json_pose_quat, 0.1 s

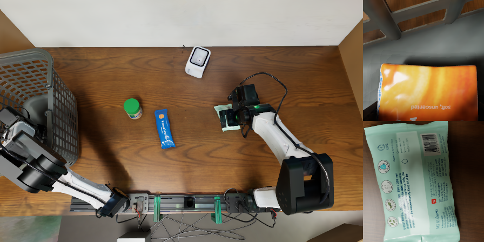R 333 -199 76, 33 5 -94, 15 -99 0, 97. L 249 641 43, 5 49 -87, 99 -10 0, 59. Camera 19 18 871, 35 0 -94, -1 -100 0
{"right": {"position": [0.333, -0.199, 0.076], "rotation": [0.011, -0.983, -0.076, -0.169], "gripper": 0.097}, "left": {"position": [0.249, 0.641, 0.043], "rotation": [0.170, -0.718, -0.649, -0.186], "gripper": 0.059}}

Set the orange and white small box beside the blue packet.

{"right": {"position": [0.333, -0.198, 0.080], "rotation": [0.016, -0.981, -0.074, -0.178]}, "left": {"gripper": 0.052}}
